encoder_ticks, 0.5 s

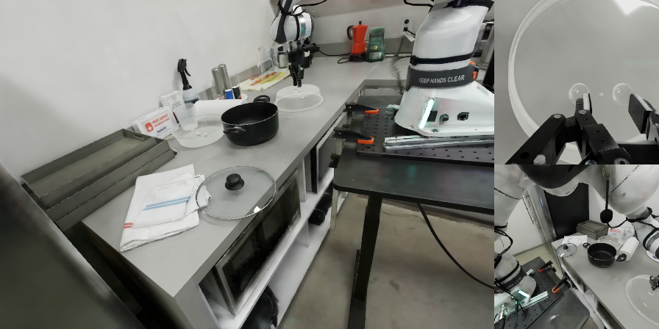R joints -36 53 -11 -85 12 137 -92, 497 -498 93, -2 0 -100, -65 76 1, 44. Camera 113 729 472, 46 -71 -54, -88 -43 -18
1634,2655,1928,1085,2186,3611,1001,44

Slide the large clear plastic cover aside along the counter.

1619,2713,1942,1131,2191,3626,995,44
